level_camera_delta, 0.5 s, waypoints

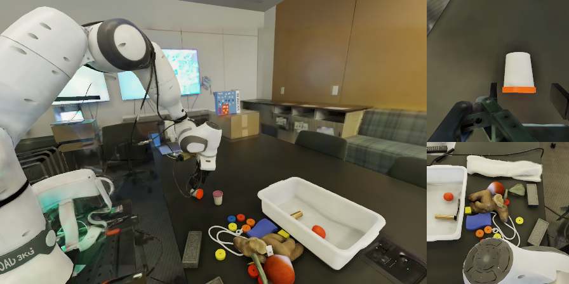R -101 473 777, -28 93 23, 59 -2 81, 60. Camera 553, -2 30 95, 100 5 0

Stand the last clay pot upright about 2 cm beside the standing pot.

R487550512500499499500
